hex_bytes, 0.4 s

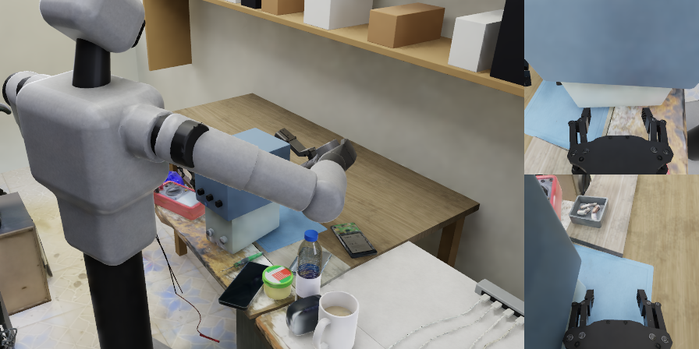R 41 760 1338, -56 65 52, 68 0 73, 60. L -118 737 1293, 67 48 -56, -67 8 -74, 72. Camera 831, 0 47 88, 100 -1 0

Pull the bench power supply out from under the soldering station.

6AD84A6298008458009B17FF7FC803800800800000
